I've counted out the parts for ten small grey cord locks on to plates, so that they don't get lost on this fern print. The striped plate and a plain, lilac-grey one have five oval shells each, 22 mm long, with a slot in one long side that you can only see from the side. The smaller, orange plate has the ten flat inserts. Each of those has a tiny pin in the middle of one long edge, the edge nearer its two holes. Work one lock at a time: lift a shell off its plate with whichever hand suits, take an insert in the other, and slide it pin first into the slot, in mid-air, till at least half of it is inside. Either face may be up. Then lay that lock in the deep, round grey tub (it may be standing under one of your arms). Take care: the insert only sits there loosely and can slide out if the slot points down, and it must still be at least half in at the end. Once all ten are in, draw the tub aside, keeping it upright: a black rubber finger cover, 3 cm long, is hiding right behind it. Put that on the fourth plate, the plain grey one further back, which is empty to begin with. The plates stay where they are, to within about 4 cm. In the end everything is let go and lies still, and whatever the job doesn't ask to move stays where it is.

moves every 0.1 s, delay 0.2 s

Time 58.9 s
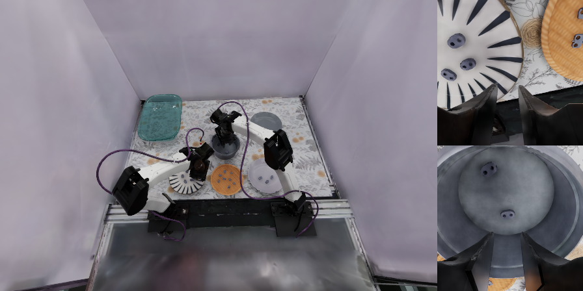C559 R506716381489596526592500538033 L472720332507598517597498474026

R521491488509504505500 L516498510
R531503478508504504500 L517498511501499498500
R522500486508504504500 L515499510
R517498491510504506500 L518499510
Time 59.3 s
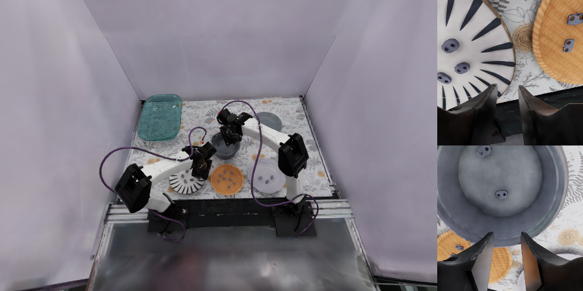C559 R512709375485593533593502538033 L475720333507598517597497474026

R516503492510504506500 L521499510
R525514483508504504500 L526499511502500498500
R519511488506504504500 L521499510
R517508490508504505500 L523500510
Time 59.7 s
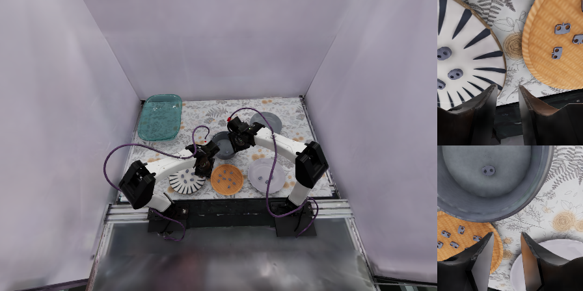C559 R521709367482590539593503537033 L479720335508598517597496475026

R518509490508504505500 L526502511
R525514483508504504500 L532503512
R520511488506504503500 L527503510
R519510490507504504500 L527503510502498499500
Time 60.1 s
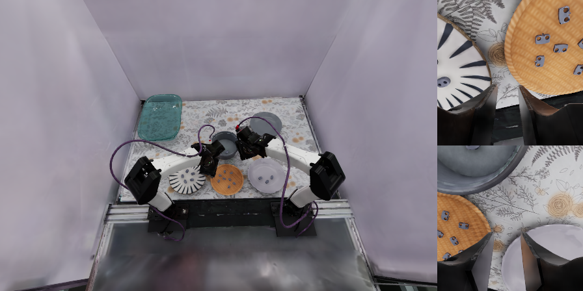C559 R529712359480588544593504536033 L485720337509598517597495474026

R520511489508505505500 L528503511503498499500
R527517482507505504500 L533504512503498499500
R521512487506505503500 L528504511503499499500
R518511490507505504500 L523505509502498500500
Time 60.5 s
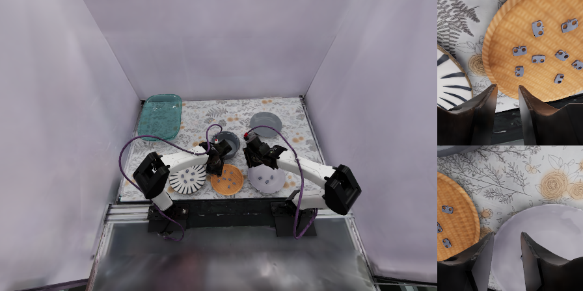C559 R537715352477584549593505536033 L492722338510598517596494474026

R517514491506504504500 L518505508
R520518487505504503500 L517505508502498502500
R517515489505504502500 L515505507
R511510497504504502500 L511504506
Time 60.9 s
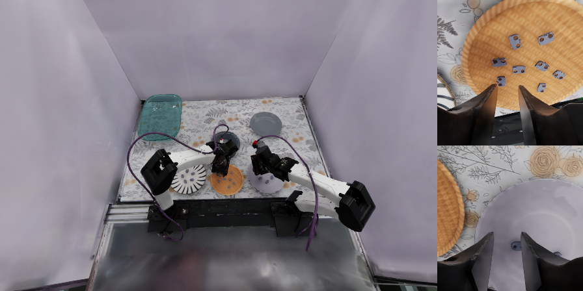C559 R544718346475581554594506534033 L498723339511598517597494475026

R507512500499504498500 L507504506501499502500
R505514502496503496500 L505504506
R504516502494503494500 L504505506
R504515502494503494500 L503505505
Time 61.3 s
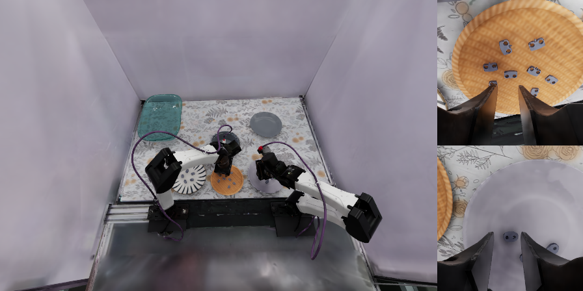C559 R549721342473578557594507534033 L502724339510598517597494475026

R503513502495503495500 L503504505501500502500
R503510503496503496500 L503505505
R502507504497503497500 L504506506501500503500
R501504504498503498500 L505506506501500503500
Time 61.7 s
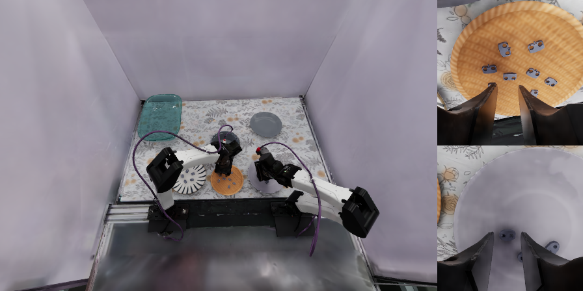C559 R550725341478582552594504534033 L502725340510598516597495475026

R501503505499503498500 L505506506
R501502505499503499500 L504505505
R501502505499503499500 L503504504
R501502505499503499500 L503503504
